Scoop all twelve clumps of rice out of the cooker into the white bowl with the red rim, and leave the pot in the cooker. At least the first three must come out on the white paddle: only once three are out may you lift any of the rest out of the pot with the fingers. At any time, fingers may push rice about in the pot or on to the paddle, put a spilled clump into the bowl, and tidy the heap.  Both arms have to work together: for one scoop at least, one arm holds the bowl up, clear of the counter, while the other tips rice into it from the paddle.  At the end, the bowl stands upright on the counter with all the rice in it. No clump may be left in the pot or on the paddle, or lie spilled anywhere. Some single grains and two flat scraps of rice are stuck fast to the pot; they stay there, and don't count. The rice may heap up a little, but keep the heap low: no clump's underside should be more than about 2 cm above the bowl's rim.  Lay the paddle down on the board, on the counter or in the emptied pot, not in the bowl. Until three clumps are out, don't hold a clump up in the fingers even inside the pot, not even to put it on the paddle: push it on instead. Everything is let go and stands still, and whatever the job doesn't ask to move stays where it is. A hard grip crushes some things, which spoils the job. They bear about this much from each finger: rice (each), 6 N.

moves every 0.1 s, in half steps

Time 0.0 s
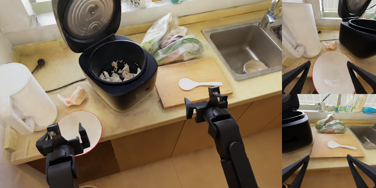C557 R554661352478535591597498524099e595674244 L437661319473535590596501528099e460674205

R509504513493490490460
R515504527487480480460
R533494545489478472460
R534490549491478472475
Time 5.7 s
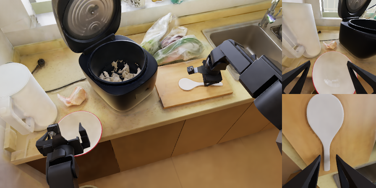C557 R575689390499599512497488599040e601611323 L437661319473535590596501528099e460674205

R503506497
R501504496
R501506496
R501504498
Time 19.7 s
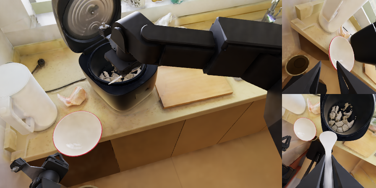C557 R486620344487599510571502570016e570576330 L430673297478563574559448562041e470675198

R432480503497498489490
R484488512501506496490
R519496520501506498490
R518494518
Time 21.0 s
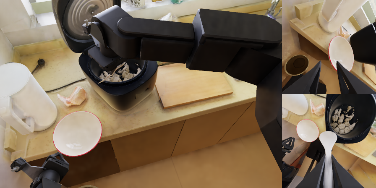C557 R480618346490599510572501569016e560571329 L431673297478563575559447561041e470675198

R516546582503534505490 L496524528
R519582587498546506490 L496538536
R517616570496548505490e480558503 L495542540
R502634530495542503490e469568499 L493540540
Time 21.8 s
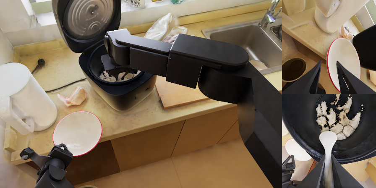C557 R481650364493600500594507534016e550587327 L429682308478562575559447561041e467675204

R501514525495512496490 L492524521
R499506502e490488497 L496516515
R492504491e492488498 L495510509
R498498501505498497490 L496506505
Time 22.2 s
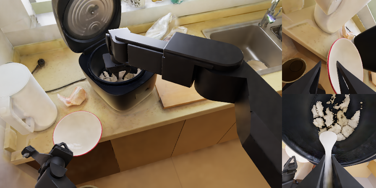C557 R482651366494600498595507531016e546586326 L428684310478563575559447561041e467675206

R492496498 L496504505
R490500493 L496506505
R493502494 L496506505
R493500494 L497504503
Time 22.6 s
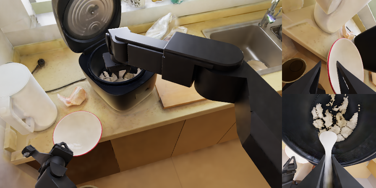C557 R482651366494600499595507531016e546586326 L428684310478563575559447561041e466675206

R495500494
R495500496
R495500496
R497500497
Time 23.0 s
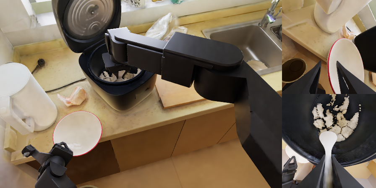C557 R481651366493600499595507531016e546586326 L428685310478563574559448561041e466675206

hold
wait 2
R501504502498498501490
R503510505
R506514508495502503490
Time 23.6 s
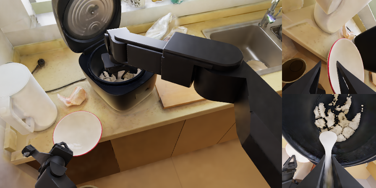C557 R480651366492600498594508533016e546586326 L428685310478563574559448561041e466675206

R508518509495504503490
R508522507495504503490e496500499
R506524502495502503490e494500498
R515522515
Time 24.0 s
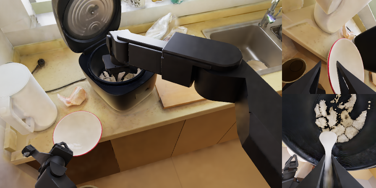C557 R480654366489599494594512533016e546586326 L428685310478563574559448561041e466675206

R511518518504504499490
R511518514502504499490
R510520507504506499490
R510524509508510500490
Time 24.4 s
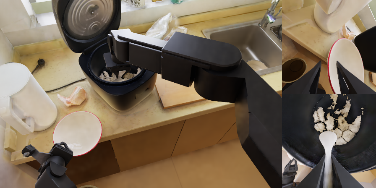C557 R480654369489599501595511530016e545586326 L428685310478563574559448561041e466675206

R509526505508508502490
R508530502506508502490
R512528508504510501490
R515524513504512501490
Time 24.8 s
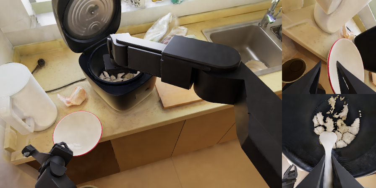C557 R479656370487599508596510526016e546587326 L428685310478563574559448561041e466675206

R513524512504512501490
R511526512504512501490
R509526511504512501490
R508526509504512501490
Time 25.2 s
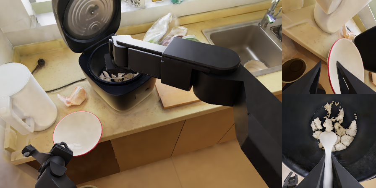C557 R480657373487598514598510519016e546589326 L428685310478563574559448561041e466675206

R505526510504510501490
R502528507506510502490
R502526509502508501490
R502524507496504499490
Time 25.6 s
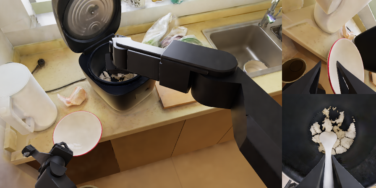C557 R479659375486597518598511515016e545591326 L428685310478563574559448561041e466675206

R505518512496506499490
R506518514498508499490
R508518517499508498490
R507518512499506498490
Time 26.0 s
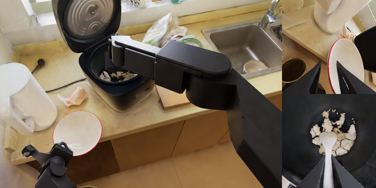C557 R479659378487598518599511513016e541591324 L428685310478563574559448561041e466675206

R508518507
R511516505
R512516503
R513516504
R512516503
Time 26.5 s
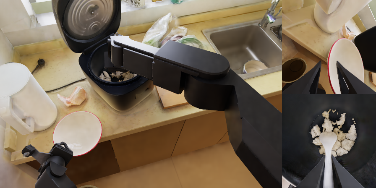C557 R478659378487598518599511513016e540591324 L428685310478563574559448561041e466675206

R512516503
R500500500500500500490
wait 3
R506502485507488496490
R515504471516476494490
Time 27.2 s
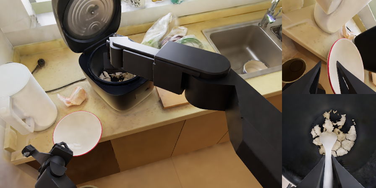C557 R478659377488597522598509517016e542591325 L428685310478563574559448561041e466675206

R523500469510464495490
R530498475500460494490
R520486483501464496490
R515474485504466501490
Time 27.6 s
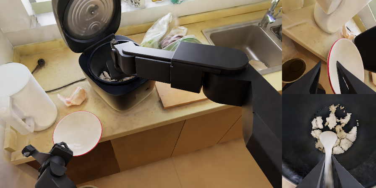C557 R481660372484597521591506542016e553590328 L428685310478563574559448561041e466675206

R509462490506472502490
R510462495504478501490
R505474497502486501490
R508484500
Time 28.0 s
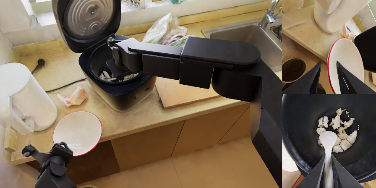C557 R481655370480596520584506553016e557588329 L428685310478563574559448561041e466675206

R510490503
R509492505
R509490505
R509490505
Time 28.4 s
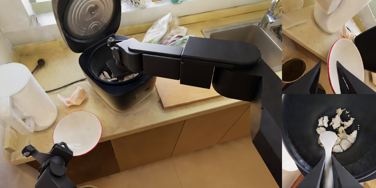C557 R482655370480596520584506554016e558587329 L428685310478563574559448561041e466675206

R507490506
R503494503
hold
hold
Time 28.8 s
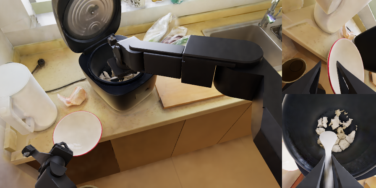C557 R482654371480596521584506554016e558586329 L428685310478563574559448561041e466675206

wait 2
R480492496509502498490
R459482492518504497490
R440476483521502508490
R428478469517498521490
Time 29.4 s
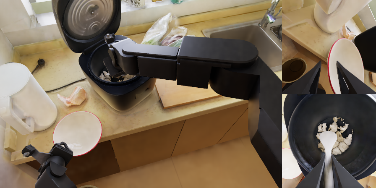C557 R478650372479592533587502549016e554586328 L428685310478563574559448561041e466675206

R453510484491496508490
R472546502468496489490
R486544519479504488490
R494526513495508496490
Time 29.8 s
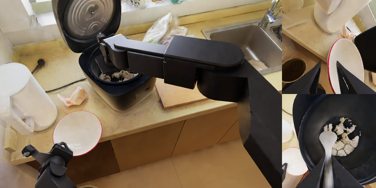C557 R473652372481595523586505552016e547586327 L428685310478563574559448561041e466675206

R499518498
R498518493
R498520491
R496520491
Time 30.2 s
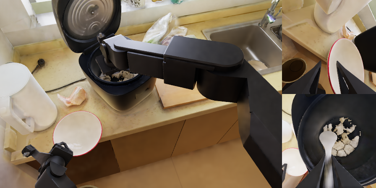C557 R473653372481595523586505551016e547586326 L428685310478563574559448561041e466675206

R496516493
R499506498
R497500497
R495500496
R495500496
R495500496
R495500496
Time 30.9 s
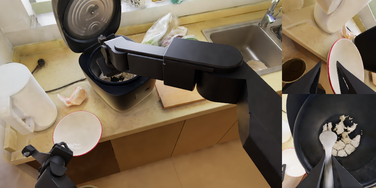C557 R473655372481596522586505551016e547587326 L428685310478563574559448561041e466675206

R497500497
hold
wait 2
R499506502498500499490
R499510504496500501490
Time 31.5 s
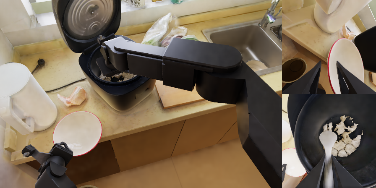C557 R473655372481596522586506551016e546588326 L428685310478563574559448561041e466675206

R501510504
R503512505494500500490
R503512505493500502490
R504510507
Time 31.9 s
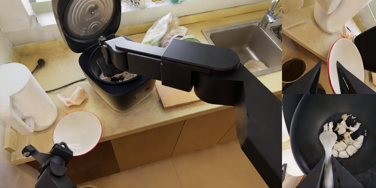C557 R473657373480596518586508551016e545589326 L428685310478563574559448561041e466675206

R505512504491500502490
R506510502487498501490
R510508501489500501490
R510508495489498501490
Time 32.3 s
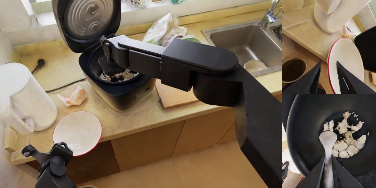C557 R473658373478597512585512552016e545589326 L428685310478563574559448561041e466675206

R511506491487496501490
R513506491488498499490
R514504494489498495490
R513502491487496494490
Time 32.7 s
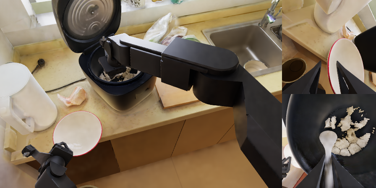C557 R474658371479598504583516553016e545589326 L428685310478563574559448561041e466675206

R500500500500500500490
R500500500500500500490
R502500494
R503500497
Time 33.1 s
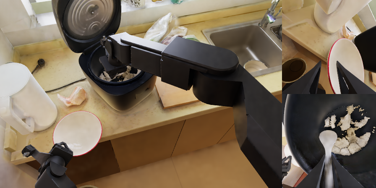C557 R474658371479598503583516553016e545589326 L428685310478563574559448561041e466675206

hold
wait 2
R504496499511494499490
R508490500521490498490
R522486502525480499490
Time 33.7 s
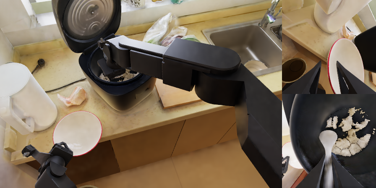C557 R473658370478597509581513558016e548589327 L428685310478563574559448561041e466675206

R539484509527476501490
R551482519526472505490
R555480520521468508490
R557480527515468506490
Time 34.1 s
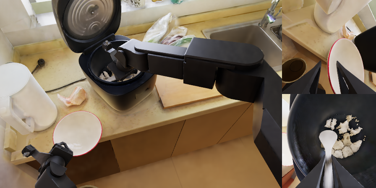C557 R480658371470594516565508575016e561589330 L428685310478563574559448561041e466675206

R559480532511468505490
R557478539508470502490
R558476546505470497490
R544480544506486495490e520492502
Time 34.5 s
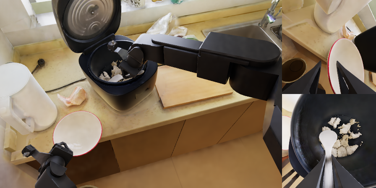C557 R487656373465593509543507590016e568587331 L428685310478563574559448561041e466675206

R533484543507506498490e516498501
R516486523503506503490
R513494512
R513494512
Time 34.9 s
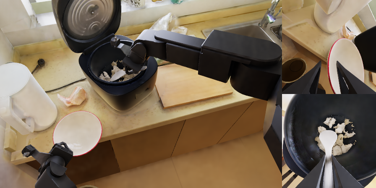C557 R489655375465593511544506589016e569587331 L428685310478563574559448561041e466675206

R513494512
R511494512
R506496508
R501498502
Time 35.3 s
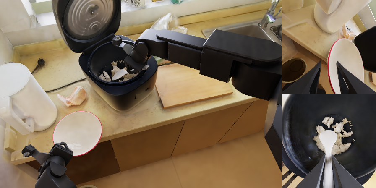C557 R490655376465593512545506589016e571587331 L428685310478563574559448561041e466675206

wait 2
R499492502514494508490
R498484499531488515490
R496504491511490497490
R484526485490494478490
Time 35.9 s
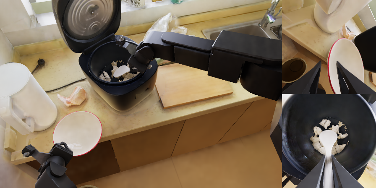C557 R492654378464591520542497591016e574587331 L428685310478563574559448561041e466675206

R461526497490498476490
R458518500492498479490
R480508505495500488490
R493500510
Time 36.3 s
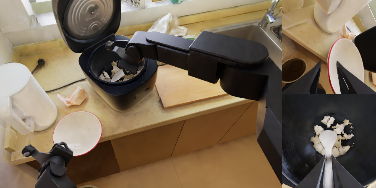C557 R487658378474595515540497591016e562587330 L428685310478563574559448561041e466675206

hold
R496498499
R494498498
R495498496
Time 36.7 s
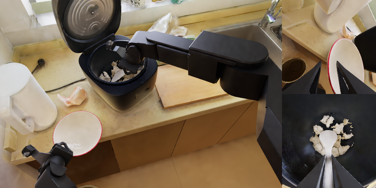C557 R487658378474595515541497591016e562587330 L428685310478563574559448561041e466675206

R496496499
R494496498
R494496498
R494498498
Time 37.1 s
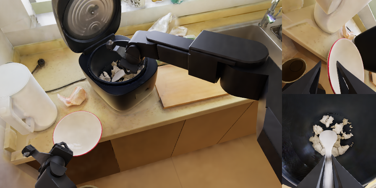C557 R488658378474595515541497591016e562587330 L428685310478563574559448561041e466675206

R494498498
R494498498
hold
hold
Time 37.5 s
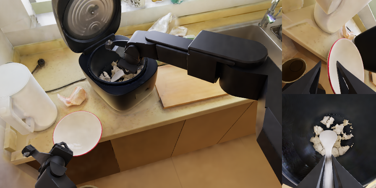C557 R487658378474595515540497591016e561587330 L428685310478563574559448561041e466675206

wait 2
R498506499501500496490
R496512499502500494490
R494510498
R494510498500500492490
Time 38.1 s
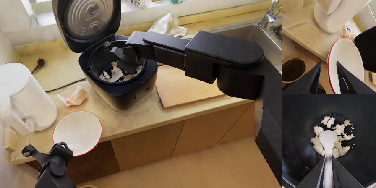C557 R486659378476596515540496592016e559587329 L428685310478563574559448561041e466675206

R494512500500502485490
R490510499501502488490
R487510501501500490490
R492514500499500489490
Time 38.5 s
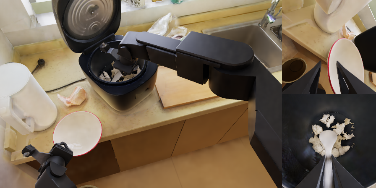C557 R484660378484598515541492591016e553587328 L428685310478563574559448561041e466675206

R492514500499500489490
R495512496
R497512495
R500512494
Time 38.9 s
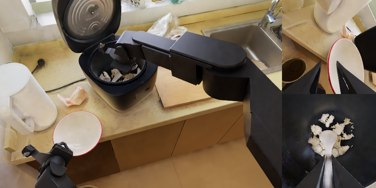C557 R484660379488598515541491591016e549587327 L428685310478563574559448561041e466675206

R498512493
R498512493
R499508496
R499508496
R499508496
R499508496
R499508496
R499508496
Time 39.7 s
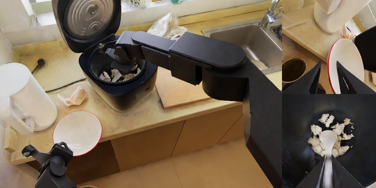C557 R484660379488598515541491591016e549587327 L428685310478563574559448561041e466675206

R499506496
R499504496
R499502498
hold
R496504501497502497490
R491506502493500494490
